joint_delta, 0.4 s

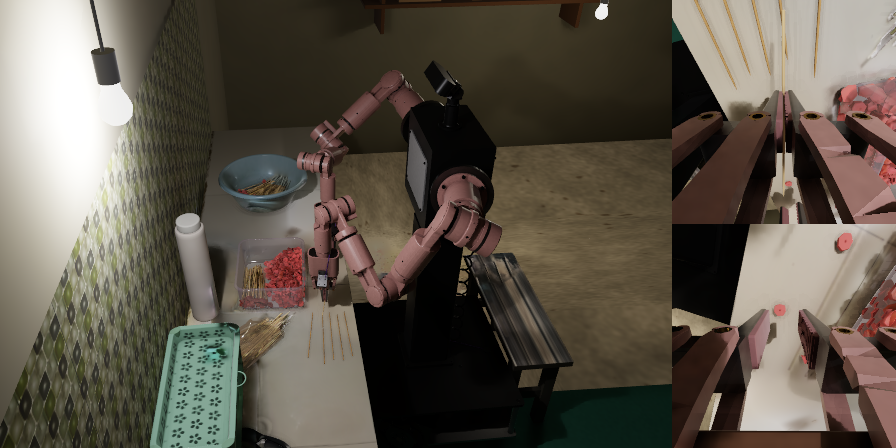R joints -34 100 49 -71 36 109 -45, 303 -58 58, 0 1 -100, 94 33 1, 26. L joints -116 -108 127 -107 -16 124 -143, 334 163 57, -3 -14 -99, 98 -21 0, 2. Camera 444 1559 1282, -8 -82 -56, -99 10 0

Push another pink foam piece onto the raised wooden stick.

R489477494480511500488501 L501505492497493502505498
